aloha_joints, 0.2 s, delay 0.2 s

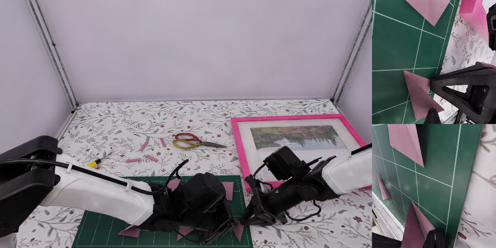R joints 38 91 31 -2 -35 46, 174 -138 16, -5 69 -73, 1 -73 -69, 0. L joints -72 118 69 6 1 -91, 155 -103 42, 21 -69 -69, 21 -66 73, 0. Camera -161 -6 635, 77 2 -64, -2 -100 -5
[-1.263, 2.066, 1.204, 0.099, 0.014, -1.584, 0.00, 0.668, 1.593, 0.540, -0.032, -0.614, 0.798, 0.00]

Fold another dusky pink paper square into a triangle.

[-1.257, 2.134, 1.313, 0.015, 0.018, -1.579, 0.00, 0.668, 1.593, 0.540, -0.032, -0.614, 0.798, 0.00]
